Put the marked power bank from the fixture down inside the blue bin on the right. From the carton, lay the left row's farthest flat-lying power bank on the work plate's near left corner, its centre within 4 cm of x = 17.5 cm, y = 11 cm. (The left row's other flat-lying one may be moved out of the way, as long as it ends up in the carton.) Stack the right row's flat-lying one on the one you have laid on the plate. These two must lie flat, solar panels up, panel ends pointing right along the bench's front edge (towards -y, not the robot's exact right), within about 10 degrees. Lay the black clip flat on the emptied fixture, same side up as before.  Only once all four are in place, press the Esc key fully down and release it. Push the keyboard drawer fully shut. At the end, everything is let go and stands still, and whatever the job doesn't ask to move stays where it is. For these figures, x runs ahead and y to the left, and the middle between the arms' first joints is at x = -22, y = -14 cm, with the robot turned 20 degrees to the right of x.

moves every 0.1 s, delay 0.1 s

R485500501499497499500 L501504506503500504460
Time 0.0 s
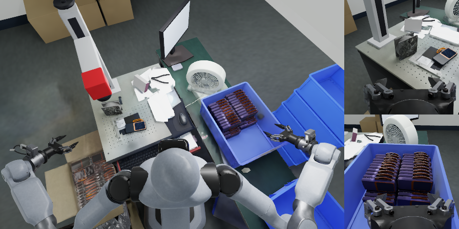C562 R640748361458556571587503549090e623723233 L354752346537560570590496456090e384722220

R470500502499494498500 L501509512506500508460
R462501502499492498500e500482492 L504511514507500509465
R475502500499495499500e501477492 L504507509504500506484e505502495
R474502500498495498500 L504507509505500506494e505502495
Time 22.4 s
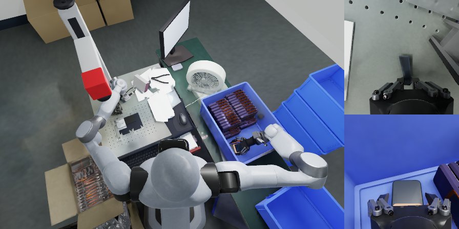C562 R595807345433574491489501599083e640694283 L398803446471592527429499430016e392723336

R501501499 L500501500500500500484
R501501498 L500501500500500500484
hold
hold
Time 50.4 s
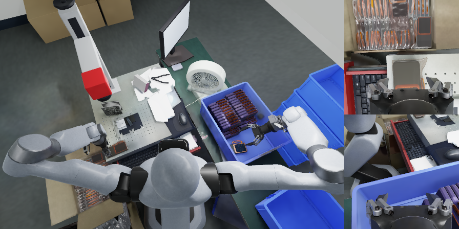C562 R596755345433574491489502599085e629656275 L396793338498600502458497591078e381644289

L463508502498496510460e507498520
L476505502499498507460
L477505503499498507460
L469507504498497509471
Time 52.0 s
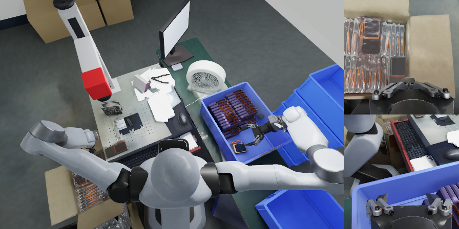C562 R596755345433574491489502599085e629656275 L358817345471595512457476587000e378659308

L494536504509504495500
L495537503508504495500
L494522503506502498500
L496522502506502497500
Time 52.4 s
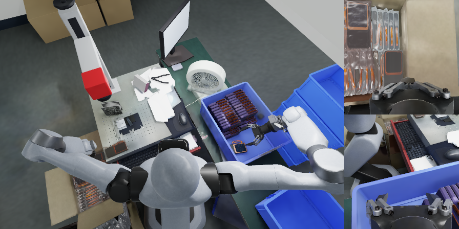C562 R596755345433574491489502599085e629656275 L356831346478594525460467586000e371671305

L497529508508504496500
L493537503508504496500
L495522503506502497500
L494521503e499521507
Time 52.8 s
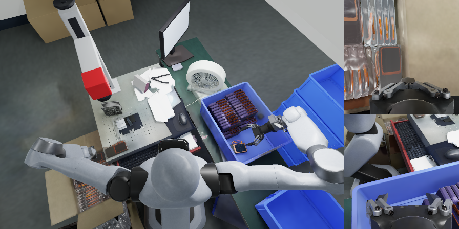C562 R596755345433574491489502599085e629656275 L355842349485592536462461584000e367683302

L496526509e503524518
L496528507
L497516504
L497513504
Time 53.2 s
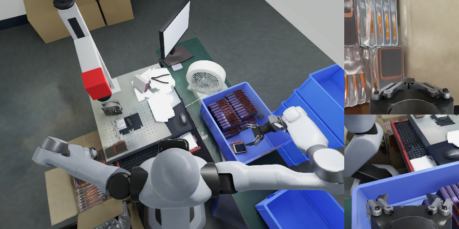C562 R596755345433574491489502599085e629656275 L354851351485592537462460583000e368691306

L497514505
L498514504
L498511503
L498509503
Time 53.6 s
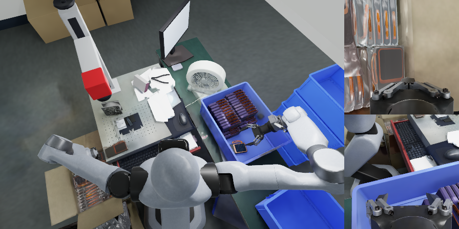C562 R596755345433574491489502599085e629656275 L353856352485592537462460583000e369696310

L498507503
L499506503
L499506502
L499505502
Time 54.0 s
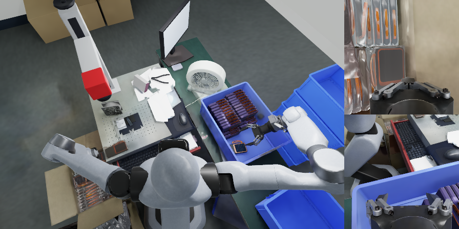C562 R596755345433574491489502599085e629656275 L353859353485592537462460583000e370699312

L499505502
L499504502
L499502502
hold
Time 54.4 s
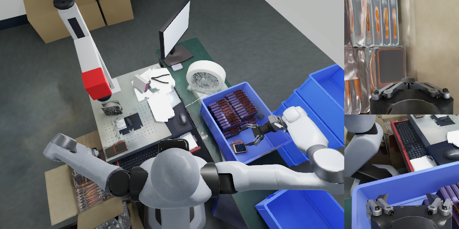C562 R596755345433574491489502599085e629656275 L353861353485592537462460583000e370700313

hold
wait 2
L499500503
L498500505
L498500505
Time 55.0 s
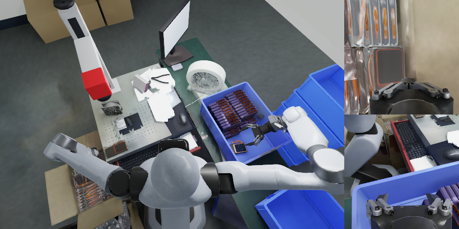C562 R596755345433574491489502599085e629656275 L352861354485591538462459583000e371701313

L498500504
L499500503
L499500503
L498500505e504500507
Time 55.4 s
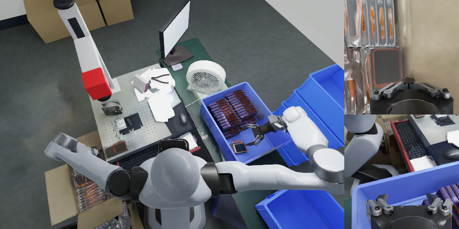C562 R596755345433574491489502599085e629656275 L352861356485592537462460583000e371701314

L498499506e505500508
L500500500500500500500
L500500500
hold
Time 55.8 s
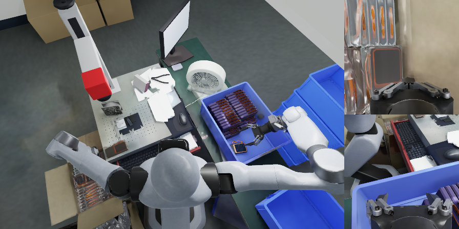C562 R596755345433574491489502599085e629656275 L352862356485592537462461584000e372701316

hold
L500506501
L500512501
L500514500
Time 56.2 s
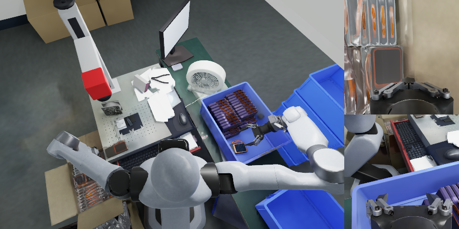C562 R596755345433574491489502599085e629656275 L352863356485592537461460583000e372703316

L499513500
L500508496
L502503492e504501506
L504501488e503498505
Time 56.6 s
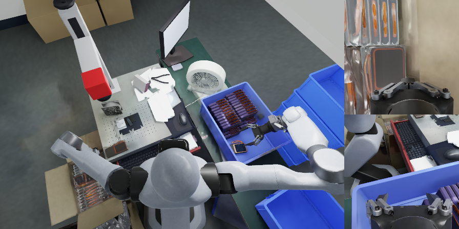C562 R596755345433574491489502599085e629656275 L352867355485591538461460583000e374706318

L506501486
L504487490
L501473494
L506479493492500497540
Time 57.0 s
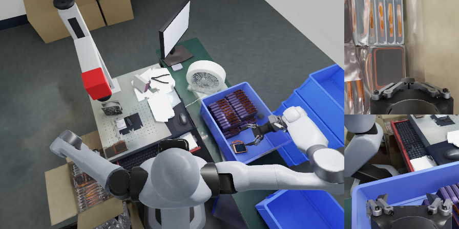C562 R596755345433574491489502599085e629656275 L354864352485592537462460583000e374703319

L514492489486500494540
L514495494486500495540
L510496495488500496540
L507497497491500497538
